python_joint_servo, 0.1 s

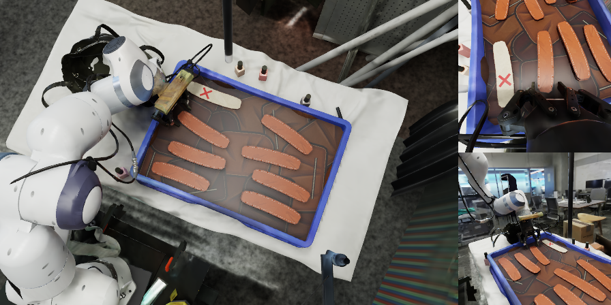R joints 8 23 -3 -117 -33 125 -49, 551 -54 75, -12 -48 -87, -97 25 0, 62. Camera 229 -324 1272, 21 7 -97, 33 -95 0
arm.servo_j([0.132, 0.403, -0.055, -2.041, -0.572, 2.190, -0.855])
arm.gripper.move(0.062)

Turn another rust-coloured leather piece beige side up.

arm.servo_j([0.132, 0.410, -0.054, -2.028, -0.570, 2.184, -0.857])
